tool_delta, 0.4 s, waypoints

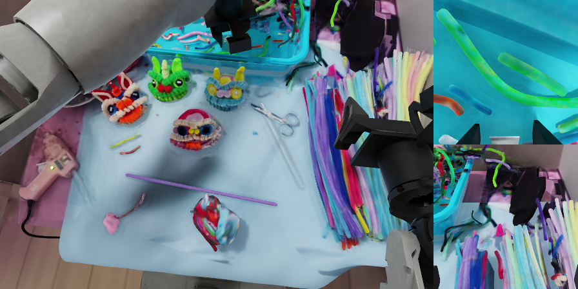R 232 357 175, 10 36 93, 99 1 -11, 89. L 8 493 421, 2 100 -1, -97 1 -23, 35. Camera 510, -4 95 32, 100 4 0

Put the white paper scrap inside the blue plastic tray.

R503500501 L500500502500500499501
